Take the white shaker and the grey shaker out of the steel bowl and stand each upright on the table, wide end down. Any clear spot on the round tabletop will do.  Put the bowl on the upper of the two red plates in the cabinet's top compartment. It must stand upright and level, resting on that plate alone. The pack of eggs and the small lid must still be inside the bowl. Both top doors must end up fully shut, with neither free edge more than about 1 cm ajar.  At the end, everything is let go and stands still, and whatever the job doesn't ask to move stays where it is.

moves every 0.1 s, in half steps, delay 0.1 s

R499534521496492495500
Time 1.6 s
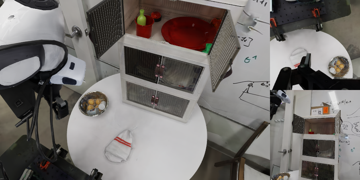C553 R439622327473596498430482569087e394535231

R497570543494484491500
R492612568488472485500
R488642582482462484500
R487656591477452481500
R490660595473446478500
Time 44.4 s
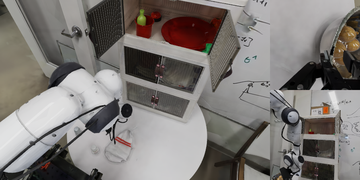C553 R449758406451576543443435550031e468608328

R501542524
R504534519
R508528514500504500468
R509522513500504500468
R506520509500504500471
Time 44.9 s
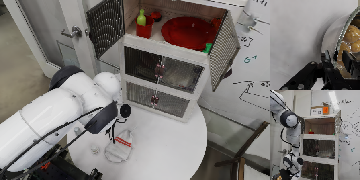C553 R449761408451576544444435551018e467612329

R504514505500502500481
R501508503500500500491
R497506501500500500492
R497506501500498500492
R498506499
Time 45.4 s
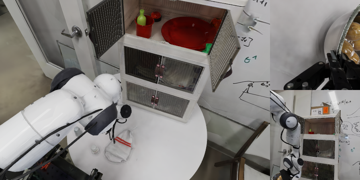C553 R450762409452576544445435552008e467613329

R498506499
R497506498
R497506498
R497492498
R497478498
R497450498
R497424498
R496406495
R494392491
R492408486
R491428480
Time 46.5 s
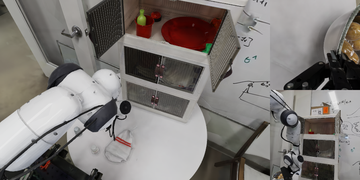C553 R451755411453577544443436552008e467608329

R491448477
R489458479
R490462482
R491466485
R490474486
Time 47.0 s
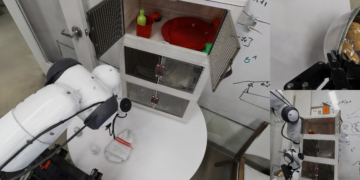C553 R451749410453576544444435552008e468602328

R487486487
R485496490
R488504497
R494506501
R500506504
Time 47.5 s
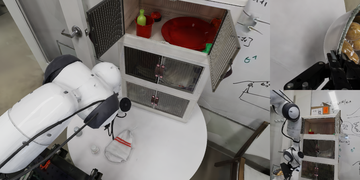C553 R449747408452576543444435552008e469599327

R503504507
R503504507
R503504507
R503504507
R503504507
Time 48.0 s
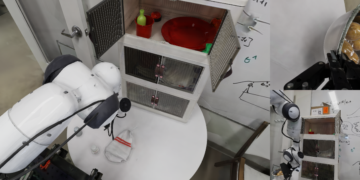C553 R449747408452576544444435551008e469599327

R501506506
R500506504
R499508502
R499508502
R500506500
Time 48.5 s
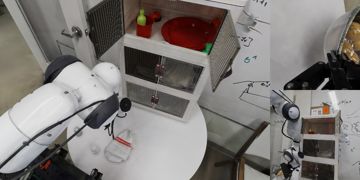C553 R449747409452576544444434551008e469600327

hold
hold
hold
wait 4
R514470481
R526442462
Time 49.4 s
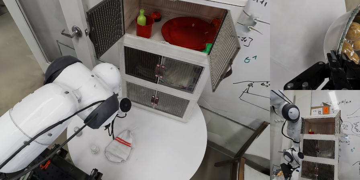C553 R450748409452576544444435551008e470597325

R545404436
R556368415
R562346397
R563336386
R555336379
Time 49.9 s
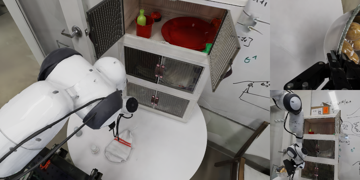C553 R463729399453575546445434551008e472581317

R549338377
R543342378497494501492
R542344377497492501492
R541346379496494500492
R542348380496496500492
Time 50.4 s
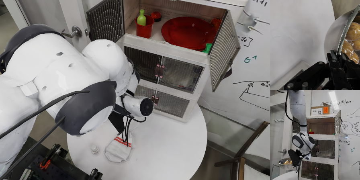C553 R474706384452574547445432549008e469560305

R544348381494496498492
R545350384493496500492
R546352385493496500492
R546354385494498498492
R548358386494498498492
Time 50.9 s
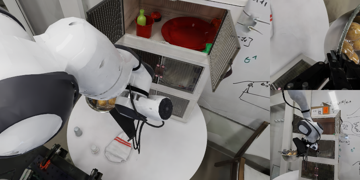C553 R487678365450573547445431547008e457541290

R547360388492498497492
R550360394492502497492
R555362402492506497492
R562360421492518497492
R571360436491526499492
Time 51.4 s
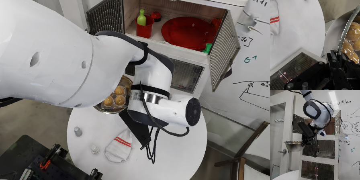C553 R498655351452572549446431548008e446532280

R582362464491540499492
R588364484491550499492
R591370510493562500492
R591374529494570501492
R593382540496576500492
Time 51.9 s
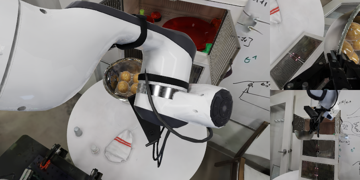C553 R515627351470573562466432565008e433527275

R598390543494580498492
R588406541494572498492
R575420538496562500492
R552450523497544498492
R536476511497528498492
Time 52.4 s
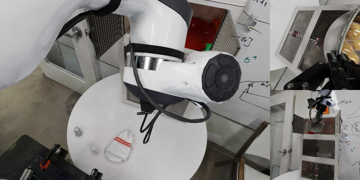C553 R526611358492574567491432573008e426525274

R525492502497518498492
R521500497498512496492
R520500498498510496492
R518500497498510496492
R515502498498508496492
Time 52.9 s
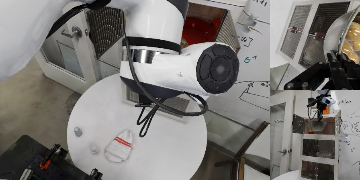C553 R528611358495574567494433574008e425525274

R508502498497506498492
R504502498
R500502496
R500502493
R500502493
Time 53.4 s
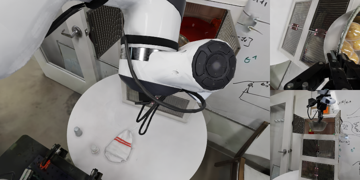C553 R530611358498574567496433574008e425525274

R499502494
R497500498
R496500500
hold
hold
hold
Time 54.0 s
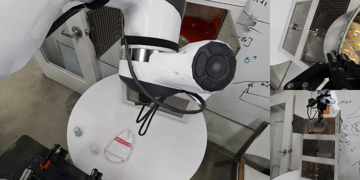C553 R529611358498575566496434575008e425525274

hold
hold
hold
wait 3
R510500530502508501492
R520500558502516501492
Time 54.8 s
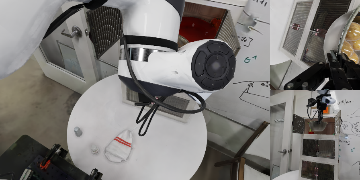C553 R529611358498575566496434575008e425525274

R531500590502524501492
R537500613502528501492
R544502625504528500492
R552502627506528502492
R563504622505526503492
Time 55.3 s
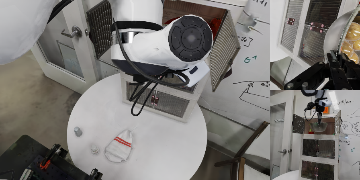C553 R533610375511575565508434575008e429526278

R568506616505522503492
R573510612502518504492
R577512610503514502492
R578516608503512502492
R579520607503510502492
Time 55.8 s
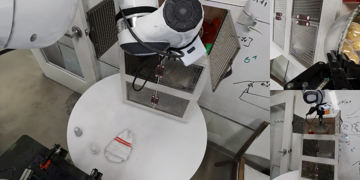C553 R542610392517575563516434574008e439530285

R575526602503508502492
R572532595503506502492
R569538589
R568544583
R566546579
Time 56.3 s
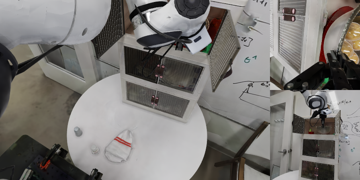C553 R551614404517575564518434573008e450537292

R562546577
R557544574
R552544571
R547542565
R542542562
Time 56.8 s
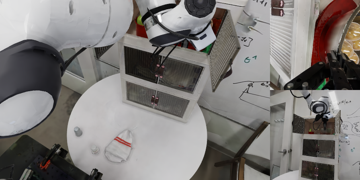C553 R557618413518575564518434573008e457544298

R533542549
R528542539
R520540529
R517538522
R514532518
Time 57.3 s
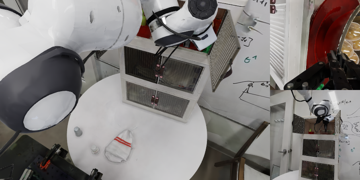C553 R560622417517575564519433572008e461549302

R513528517
R511526516499502497524
R510526518499502497524
R509524515498500499522
R504524509499500502513
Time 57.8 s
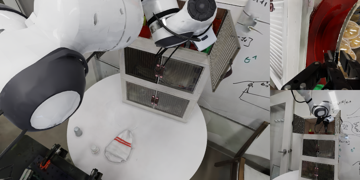C553 R561623419519574564518433572028e462550303

R503520502
R503520499
R500516500
R499512502
R497506501
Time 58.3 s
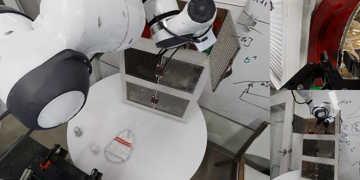C553 R562626419518575564519433572032e463551304

hold
hold
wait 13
R493478481
R487458464
R478440434
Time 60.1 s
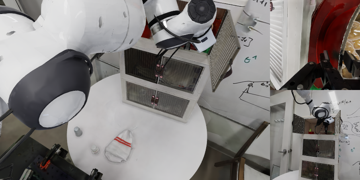C553 R562623418518575564519433572032e461549302

R468432409
R456432375
R445438354
R444432342501500498495
R447424337503502499495
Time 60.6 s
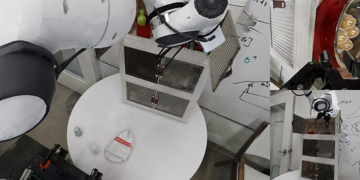C553 R560611400519574564520433572030e453539293

R453412338504504498489
R460404342507506497492
R468400345507506497487
R473398348508506495493
R476398350508508495488
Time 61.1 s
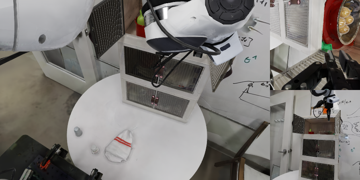C553 R557593372522573565524431568011e437528279

R478398354508508495493
R507410361508506495490
R537420367508506495500
R585454391508502495495
R625478414505500496500
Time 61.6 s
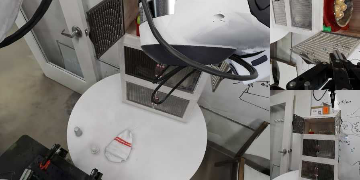C553 R559575344527570566528429564000e428525272

R650520469505496496500
R662552517502496497500
R646582568502494497500
R627598599503494495500
R573584610504496493500
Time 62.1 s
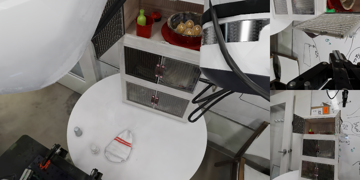C553 R580586343525571566529430565000e443530275

R528564610505498492500
R475534593505500492500
R438512572504502490500
R404502555504504490500
R378498544503504492500
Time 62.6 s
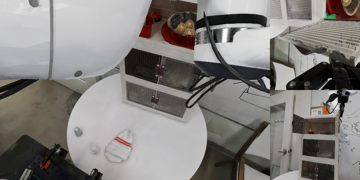C553 R576594359524570567527429565000e446532279

R365496550502504494500
R363498556502504494500
R374500572502506494500
R386502584502506494500
R407504600502506494500
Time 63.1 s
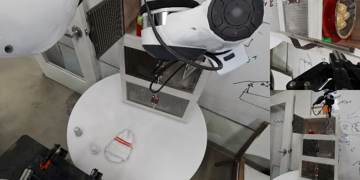C553 R550592375524569568526428564000e433527279

R424504610500506496500
R450504617500506496500
R470504618499506494500
R495506613499506494500
R512504612500506493500
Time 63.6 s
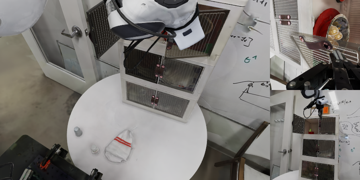C553 R538593393524570568526428565000e431527282

R527502595502504494500
R534500578503504495500
R537498561503504495500
R537496550503504495500
R533496545503504495500
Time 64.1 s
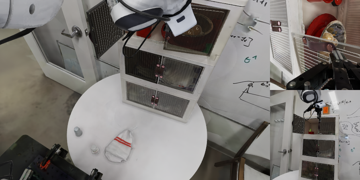C553 R540594405524570567527429565000e436529287

R530494543504502493500
R525496535504502493500
R522496528503502492500
R521496523502504494500
R519496519502504494500
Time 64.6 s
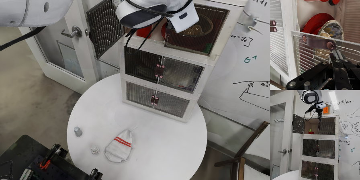C553 R541594408524570567527429565000e438531289

R517496518503504495500
R517496518503502495500
R515498514
R510500511
R506500506
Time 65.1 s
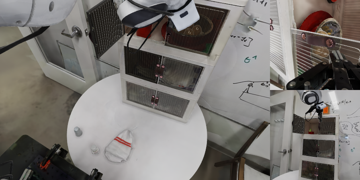C553 R543593409527569567526428564000e439531289

R502500504
R502498504
R478490474
R452482444
R409470419
R365462396
R329456392
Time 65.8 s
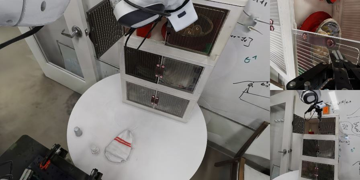C553 R538590406527568568527427563000e433529285

R307458393
R298464396
R295468397
R299472399
R302474399
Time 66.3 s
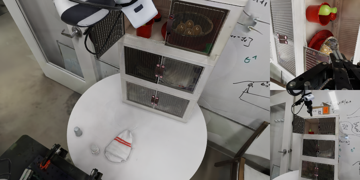C553 R504579395528567568524426563000e405526268

R303476400
R306478403
R306486425
R307494447
R318510482
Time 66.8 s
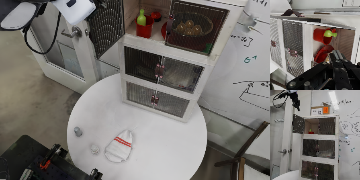C553 R473572388526567569524426563000e383531255

R329524508
R380554540496504502500
R426580565496504502500
R488598580498506503500
R531608590498506503500
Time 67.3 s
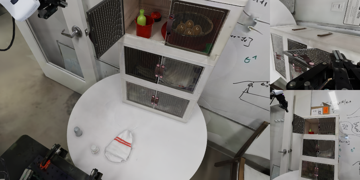C553 R447581400528568568523426564000e376535254

R577592562498506506500
R604568534500504507500
R620538497501502506500
R625520470
R626508450
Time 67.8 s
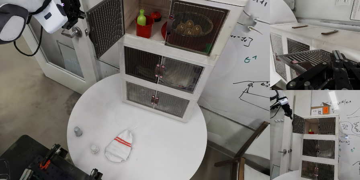C553 R463593404529569567526427564000e386529265

R623502440
R623500447
R625500458
R629502479501494503500
R630504499501494506500
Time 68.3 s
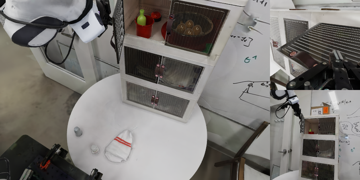C553 R489592395531568566526427563000e399526268

R629506524500492507500
R629506543500492507500
R623504561501494506500
R619504570500494504500
R602506574498494503500
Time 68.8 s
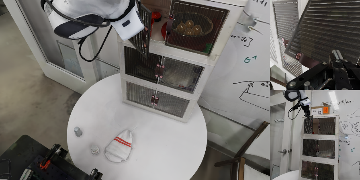C553 R512592402530568567526426562000e416525277

R589506573500494504500
R566504560498496506500
R547502549498496506500
R529500533498498506500
R517500522498498506500
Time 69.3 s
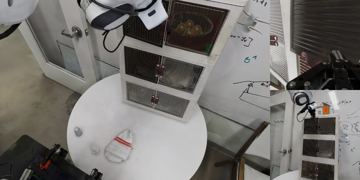C553 R525593414529567568525426562000e431528286

R509500515497498505500
R505500515497498505500
R499502509497498505500
R497502508498498506500
R486496482498496506500
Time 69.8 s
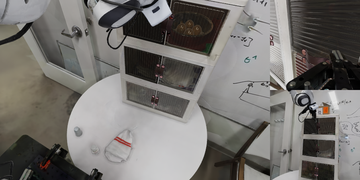C553 R527593416530568567525426563000e432529287

R473492452500496504500
R460484428500496504519
R450480403498496503519
R446480395495496504537
R443482395495496504527
